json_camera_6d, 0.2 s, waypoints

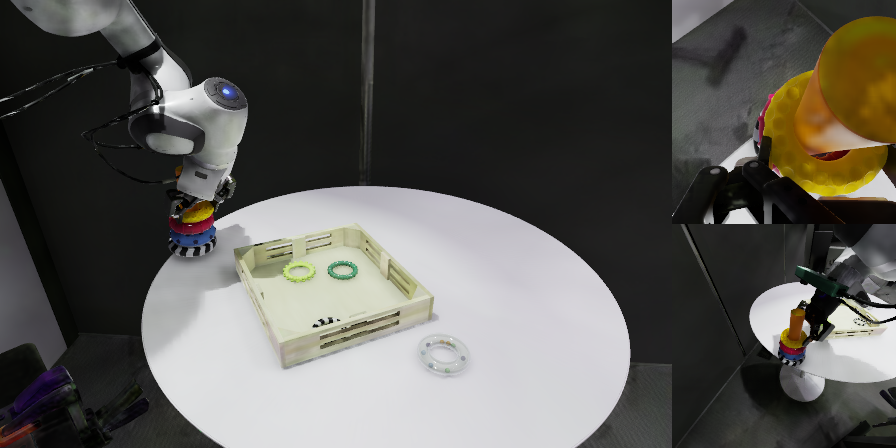R -302 -22 955, -38 53 76, 74 -32 60, 79. Camera 522, 0 -88 -47
{"arm": {"position": [-0.302, -0.022, 0.955], "rotation": [-0.560, -0.782, 0.273, 0.737, -0.320, 0.596], "gripper": 0.079}}

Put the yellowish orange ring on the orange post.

{"arm": {"position": [-0.301, -0.021, 0.954], "rotation": [-0.565, -0.778, 0.274, 0.730, -0.317, 0.605], "gripper": 0.062}}
